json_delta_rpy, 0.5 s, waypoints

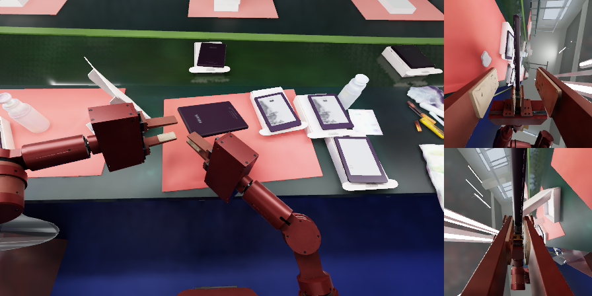R 634 44 192, 72 70 -1, -20 19 -96, 8. L 661 99 197, 42 -87 -26, 20 -19 96, 43. Base. Head 0 60. Camera 402 -2 560, 50 -4 -87, -3 -100 3

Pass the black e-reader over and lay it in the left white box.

{"right": {"position": {"x": -7.4, "y": 9.4, "z": 10.9}, "rotation": {"roll": -0.1, "pitch": -0.4, "yaw": 0.9}, "grip": 0.00}, "left": {"position": {"x": 5.3, "y": -8.9, "z": 8.6}, "rotation": {"roll": 0.0, "pitch": -0.1, "yaw": 0.5}, "grip": 0.50}, "base": {"forward": -0.1, "left": 0.1, "turn_left": 0.0}}
